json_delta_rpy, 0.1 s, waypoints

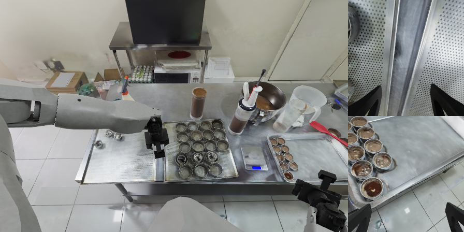R 593 -280 99, 77 -7 -63, 3 -99 15, 89. L 428 365 79, 0 -1 -100, -70 71 -1, 58. Base. Head 31 51. Camera 121 81 825, 53 33 -78, 53 -85 0

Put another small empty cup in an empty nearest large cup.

{"right": {"position": {"x": 0.4, "y": 0.2, "z": -0.1}, "rotation": {"roll": 0.1, "pitch": -0.3, "yaw": 0.0}}, "left": {"position": {"x": -11.6, "y": 78.8, "z": 0.5}, "rotation": {"roll": -0.1, "pitch": -0.1, "yaw": 2.1}, "grip": 0.65}, "base": {"forward": 0.0, "left": 0.0, "turn_left": -0.1}, "head": {"pan": 0.0, "tilt": -0.1}}
